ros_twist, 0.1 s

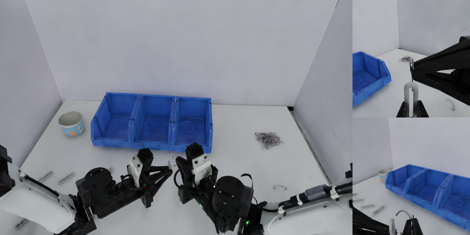R 261 -9 217, 83 56 -2, 56 -83 1, 3. L 254 27 187, 57 -82 -1, -82 -57 0, 12. Camera -133 0 706, 76 1 -65, 2 -100 2

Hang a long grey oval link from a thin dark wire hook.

right_twist: {linear: {x: 0.000, y: 0.000, z: 0.000}, angular: {x: 0.00, y: 0.00, z: 0.00}}
right_gripper: {position: 0.002}
left_twist: {linear: {x: 0.001, y: 0.001, z: -0.004}, angular: {x: 0.00, y: 0.00, z: 0.00}}
left_gripper: {position: 0.009}
